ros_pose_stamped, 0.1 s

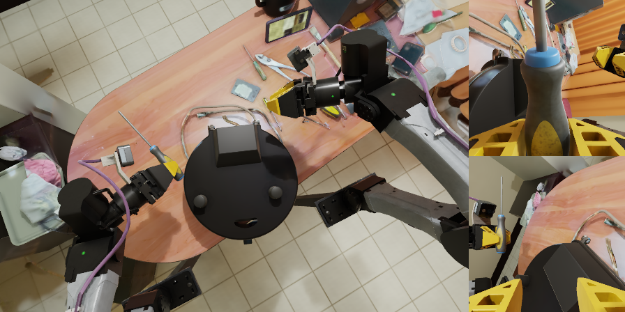R 305 -163 259, 40 84 -36, 44 -52 -73, 36. L 282 105 217, 31 -90 -32, -25 -40 88, 26. Camera 148 10 775, 16 -8 -98, -44 -90 0
right_pose: {position: {x: 0.3050, y: -0.1633, z: 0.2587}, orientation: {x: -0.819, y: -0.096, z: -0.299, w: 0.479}}
right_gripper: {position: 0.0359}
left_pose: {position: {x: 0.2824, y: 0.1046, z: 0.2166}, orientation: {x: 0.811, y: -0.017, z: 0.204, w: 0.548}}
left_gripper: {position: 0.0256}

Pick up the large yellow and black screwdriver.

right_pose: {position: {x: 0.2934, y: -0.2043, z: 0.2398}, orientation: {x: -0.874, y: -0.096, z: -0.296, w: 0.374}}
right_gripper: {position: 0.0368}
left_pose: {position: {x: 0.2899, y: 0.1308, z: 0.1947}, orientation: {x: 0.866, y: 0.020, z: 0.189, w: 0.463}}
left_gripper: {position: 0.0000}
